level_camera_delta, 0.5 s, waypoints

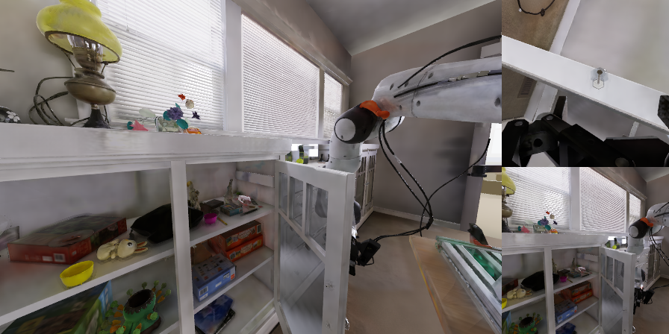R 317 447 485, -46 35 -82, 7 -90 -43, 88. Camera -51, 0 11 99, 100 1 0

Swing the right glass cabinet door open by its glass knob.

done
